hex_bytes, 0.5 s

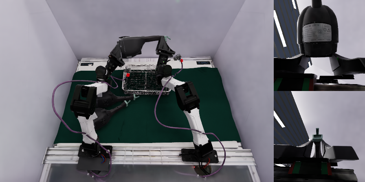R 129 608 754, 26 -62 74, -13 74 67, 33. L -130 608 701, 64 -44 64, -17 73 67, 73. Camera 964, -3 84 54, 100 4 0

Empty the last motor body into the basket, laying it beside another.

8077FF8038008007FBFFF7FB8047FB800800800A0E
